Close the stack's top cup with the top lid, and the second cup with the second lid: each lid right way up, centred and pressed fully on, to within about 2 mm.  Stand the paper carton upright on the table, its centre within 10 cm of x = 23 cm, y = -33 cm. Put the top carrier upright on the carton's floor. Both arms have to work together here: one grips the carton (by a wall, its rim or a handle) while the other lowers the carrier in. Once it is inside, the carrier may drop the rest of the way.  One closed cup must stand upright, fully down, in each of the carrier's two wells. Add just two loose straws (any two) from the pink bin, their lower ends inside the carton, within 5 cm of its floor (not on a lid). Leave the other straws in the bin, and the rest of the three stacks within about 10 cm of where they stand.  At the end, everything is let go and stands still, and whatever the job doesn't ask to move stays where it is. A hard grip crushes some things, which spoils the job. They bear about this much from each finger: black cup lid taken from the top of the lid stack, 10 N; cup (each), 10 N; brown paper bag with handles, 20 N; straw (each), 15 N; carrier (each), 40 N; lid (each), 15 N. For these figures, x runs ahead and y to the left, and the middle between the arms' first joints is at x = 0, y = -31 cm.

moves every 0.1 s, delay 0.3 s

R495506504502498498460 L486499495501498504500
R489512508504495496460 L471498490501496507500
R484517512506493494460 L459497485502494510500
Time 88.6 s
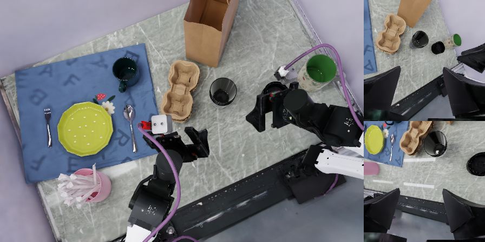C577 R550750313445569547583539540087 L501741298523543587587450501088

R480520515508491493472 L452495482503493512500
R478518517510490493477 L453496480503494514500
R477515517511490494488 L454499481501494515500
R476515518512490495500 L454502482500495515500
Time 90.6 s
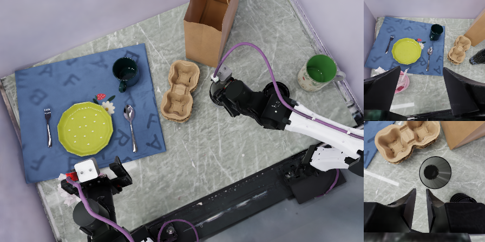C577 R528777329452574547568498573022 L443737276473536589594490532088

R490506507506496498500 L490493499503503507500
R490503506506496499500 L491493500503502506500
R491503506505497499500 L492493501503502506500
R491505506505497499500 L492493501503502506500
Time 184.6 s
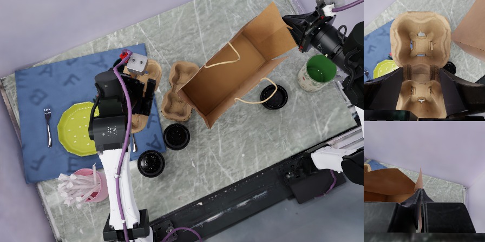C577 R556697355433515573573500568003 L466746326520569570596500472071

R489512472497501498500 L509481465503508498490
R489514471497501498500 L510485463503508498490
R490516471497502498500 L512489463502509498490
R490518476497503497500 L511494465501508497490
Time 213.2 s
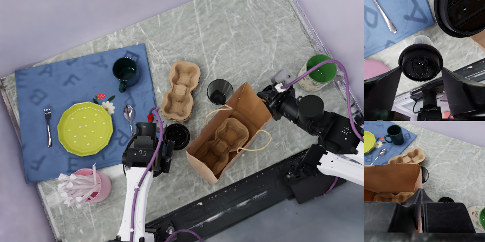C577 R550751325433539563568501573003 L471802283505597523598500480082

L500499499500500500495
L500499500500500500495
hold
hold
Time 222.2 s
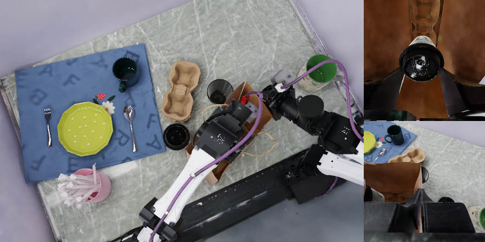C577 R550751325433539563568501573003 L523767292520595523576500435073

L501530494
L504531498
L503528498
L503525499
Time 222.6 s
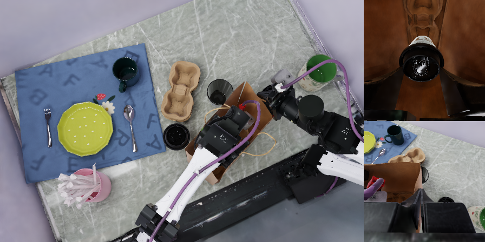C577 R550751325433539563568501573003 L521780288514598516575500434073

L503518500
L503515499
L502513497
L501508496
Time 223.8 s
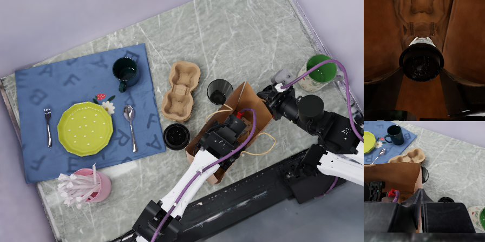C577 R550751325433539563568501573003 L522799289516597519575501433073

L498505495
L499505495498500502500
L498505495498499502500
L498505495498499502500
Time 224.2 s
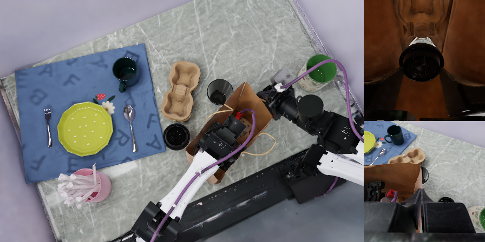C577 R550751325433539563568501573003 L522799289517597520575501433073

L498505495
L498504496
L499504496
L499504497
L499503497
L499503498
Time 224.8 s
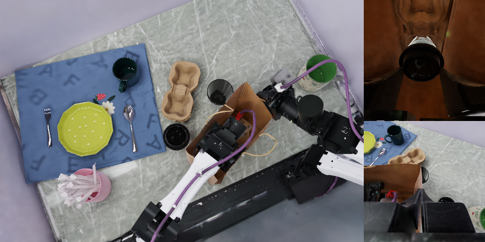C577 R550751325433539563568501573003 L522799288516597520575501434073

L499503498
L499503498
L499503498
L499503498
L499503498
L499503498
L499503499
L499502499
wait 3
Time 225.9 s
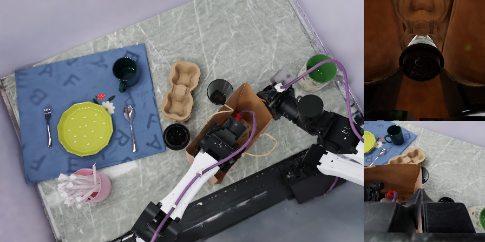C577 R550751325433539563568501573003 L522800288515597519575502434073

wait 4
L501501501
L501499501500501499509
L501496501500501499509
L501483501500501499506
L502467502
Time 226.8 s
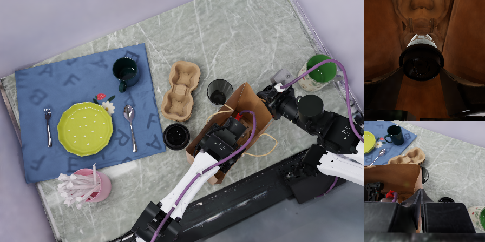C577 R550751325433539563568501573003 L522800287514597519575502434073

L502468502
L503470503502501497500
L502477502503501497500
L501481502503501497500
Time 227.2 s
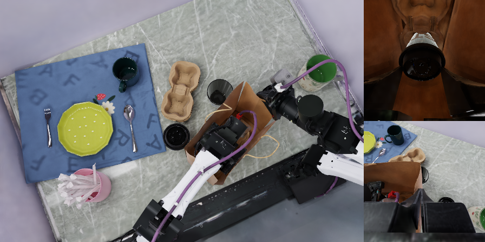C577 R550751325433539563568501573003 L521799287512598516575502434080

L502481503503501497500
L503481503503501497500
L503482503503501497500
L502487503503500497500
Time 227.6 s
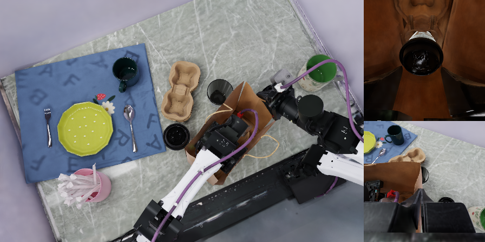C577 R550751325433539563568501573003 L521797287512598516575501434080

L501492501502500498500
L500494500
L500494500
L500495500
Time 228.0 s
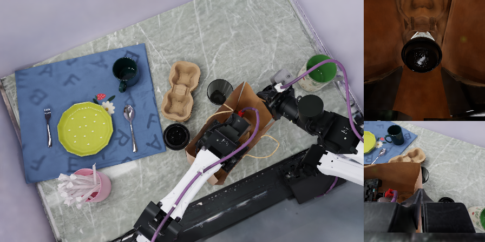C577 R550751325433539563568501573003 L522794288513598517575501434080

L500497500
hold
hold
hold
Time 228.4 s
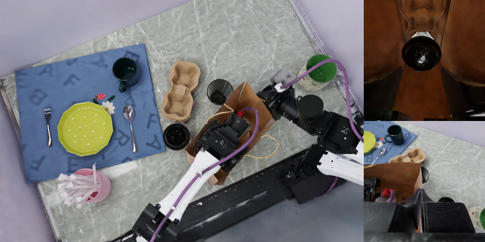C577 R550751325433539563568501573003 L522793287514597518575501434080

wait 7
L500502501500500500460
L500501501500500500460
L500501501500500500460
L499502501500500500483
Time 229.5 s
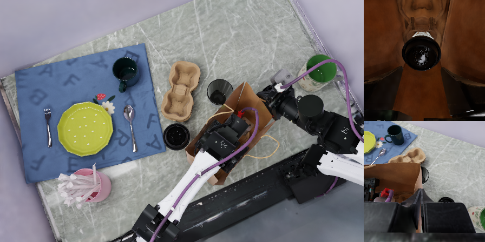C577 R550751325433539563568501573003 L522792287514597518575501434075

L499501501500500500487
L499501501500500501495
hold
hold
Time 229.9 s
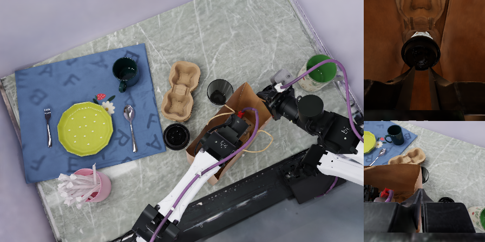C577 R550751325433539563568501573003 L522792287515597518575501434028

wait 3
L500479503503500498500
L500456506505500496500
L501434507509500492500
L501422506511501490500
L496423502512500489500
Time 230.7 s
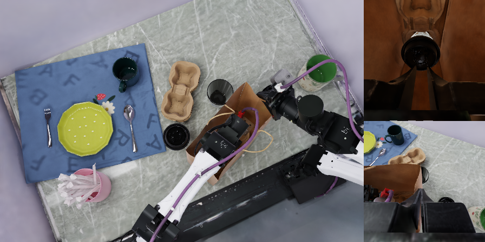C577 R550751325433539563568501573003 L523791288516597519575501434025

L494423498513500488500
L495421496514500486500
L496419496516501485500
L496419498517501484500
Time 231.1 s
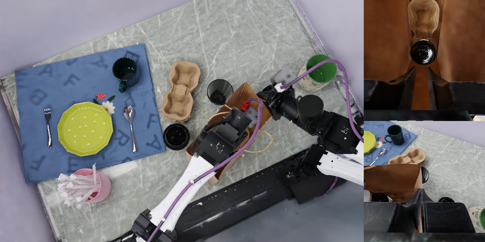C577 R550751325433539563568501573003 L525770293525591531575502434025

L495421499517501484500
L480431505515500486500
L466443512512500487500
L457471517506500493500
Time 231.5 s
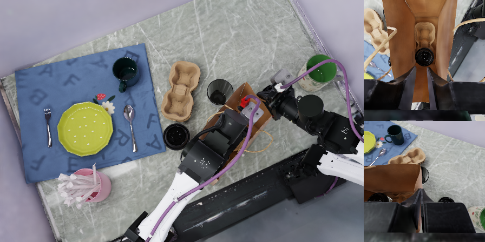C577 R550751325433539563568501573003 L526746294539579547575502434025

L457492518501501497500
L462502515499504499500
L478502508499505499500
L478504509500505498500
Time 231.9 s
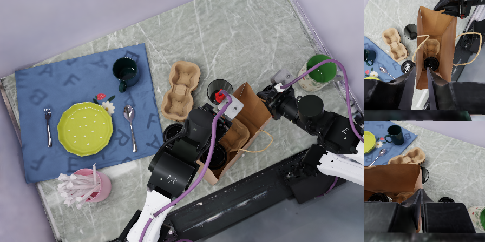C577 R550751325433539563568501573003 L516728298546565560578502438025

L477507510501505498500
L469509513501505498500
L468513514503503498500
L477515511506504497500
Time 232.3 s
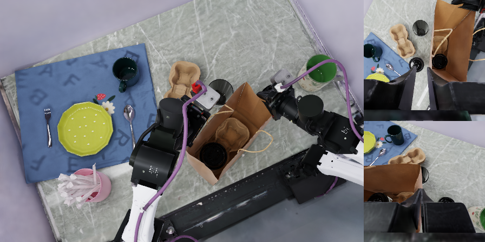C577 R550751325433539563568501573003 L504730303545567559579501439025

L486523507506505498500
L494524506508505498500
L500524508509505498500
L503523509509504498500
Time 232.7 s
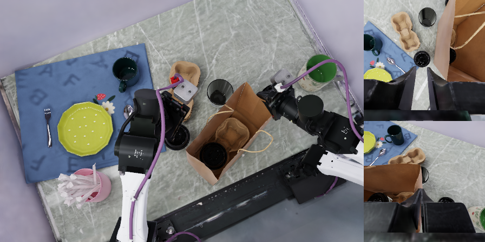C577 R550751325433539563568501573003 L492740306544572554580497440025

L505525509509503498500
L505527509508502499500
L505522508508502499500
L506523508507502499500
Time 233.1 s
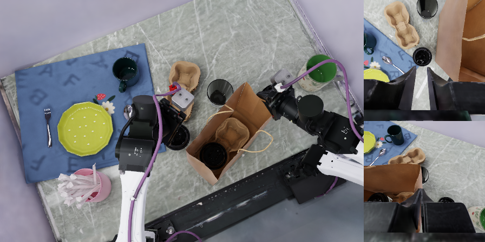C577 R550751325433539563568501573003 L491753305544573552578496438025

L505525508507501500500
L505524506507501500500
L505527506506501501500
L506524507507502501500
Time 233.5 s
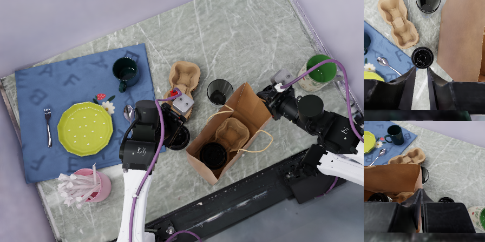C577 R550751325433539563568501573003 L491764305544573551578496438025

L507523507506502501500
L506513506506501500500
L506508507507501500500
L506506507507501500500
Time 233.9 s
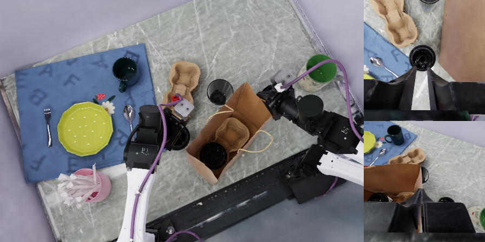C577 R550751325433539563568501573003 L491776305543575550578496438025

L506508505506501500500
L506507503505501500500
L505504504505501499500
L505503504505501499500
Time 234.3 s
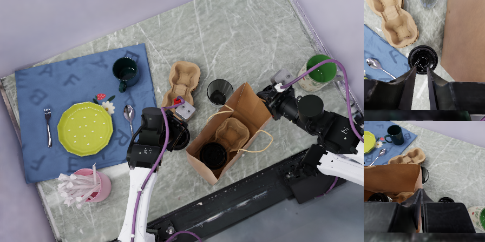C577 R550751325433539563568501573003 L491784305543575550578498437025

L505502503505501499500
L505502503504501499500
L505502502504501500500
L505499503504501500500
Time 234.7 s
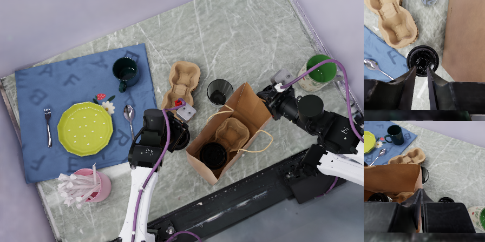C577 R550751325433539563568501573003 L492788305542575550578498437025

L505499502504501500500
L505497502504501499500
L505496502503501499500
L505495502503501499500
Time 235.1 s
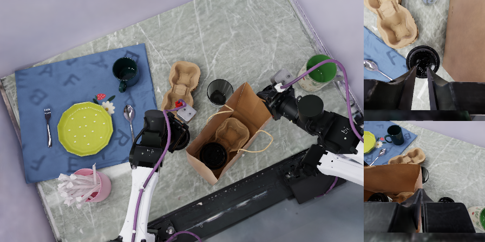C577 R550751325433539563568501573003 L492790305542575551578499437025

L505495502503501499500
L504495501503501499500
L503496501
L501497500
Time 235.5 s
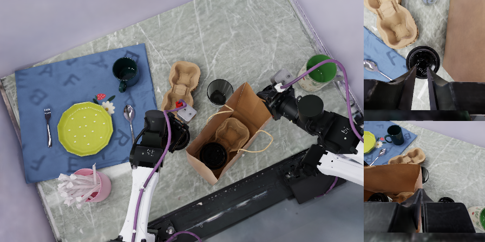C577 R550751325433539563568501573003 L492790306542575551578499437025

hold
hold
L501502499
hold
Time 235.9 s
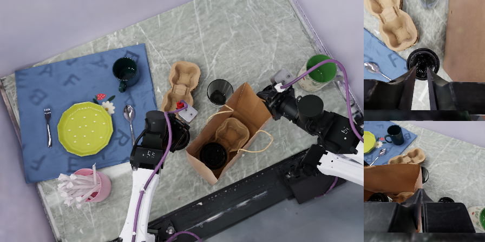C577 R550751325433539563568501573003 L493788306543573553577501437025

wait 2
R500500500500500500528 L500501499500500500540
R499500500500500500528 L500501499500500500540
R499500500500499500521 L500500500500500500540
L500499500500500500520
L500498501500500500516
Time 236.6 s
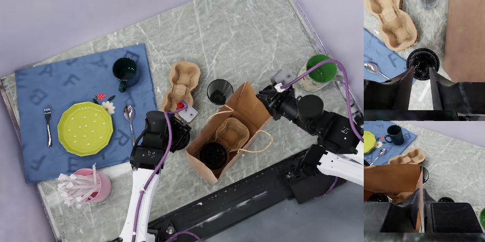C577 R550751325433539563568501573019 L493789306543574553577501437049

L500498501500500500507
L500498501
L500498501
L500498501
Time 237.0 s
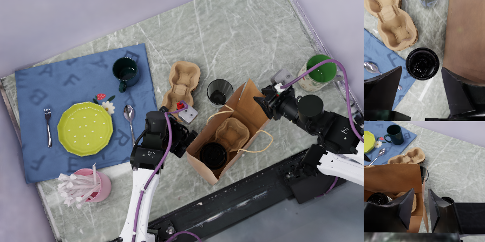C577 R550751325433540563569501573030 L493789306543574552577500436082

L500498501
L500498501
L500498501
R501484501
R502469501
R502464501500501501500
R514466507501503501500 L500509498
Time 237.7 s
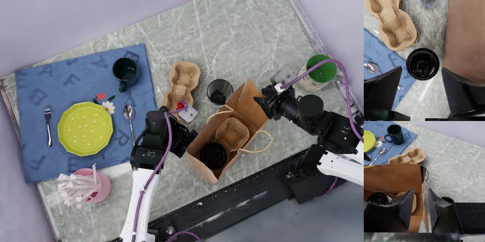C577 R550751325433540562568500573030 L493789306543573553577501436083

R528480511499506499500 L500517498
R531489511499506499500 L500519498
R534489510499505500500 L500525498
R534492509500504500500 L500525499
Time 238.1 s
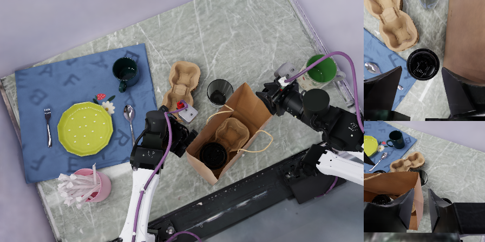C577 R552743327434540564570501572030 L493788306543573553577501436083

R530492507500503500500 L500522501
R531491508501503500500 L500523501
R527490506502501501500 L500522502
R526490507502501501500 L500522502
